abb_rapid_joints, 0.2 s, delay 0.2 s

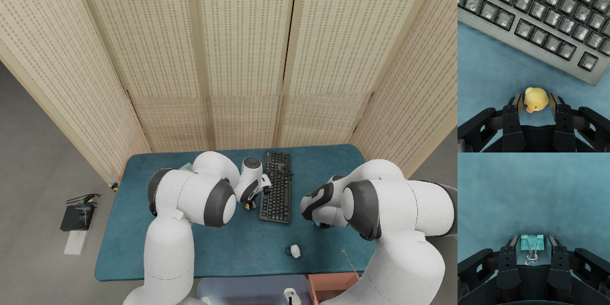R joints 2 16 -7 -150 8 166 18, 423 -304 24, 0 0 -100, -97 -24 0, 36. L joints -12 29 -12 -125 12 153 -6, 506 21 30, 0 0 -100, -95 -31 0, 38. Camera -76 73 1077, 66 4 -75, 3 -100 -3
T_ROB_R: MoveAbsJ [1.7,16.3,-7.0,-149.8,7.9,165.8,18.0], vmax, fine, tool0;
T_ROB_R: g_MoveTo 36.5;
T_ROB_L: MoveAbsJ [-11.7,29.0,-11.6,-124.9,12.0,152.9,-5.7], vmax, fine, tool0;
T_ROB_L: g_MoveTo 38.2;

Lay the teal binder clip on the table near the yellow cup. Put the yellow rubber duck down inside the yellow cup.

T_ROB_R: MoveAbsJ [1.6,16.9,-6.5,-149.6,8.0,166.3,19.4], vmax, fine, tool0;
T_ROB_R: g_MoveTo 0.3;
T_ROB_L: MoveAbsJ [-11.7,29.0,-11.6,-124.8,12.0,152.9,-5.7], vmax, fine, tool0;
T_ROB_L: g_MoveTo 0.2;
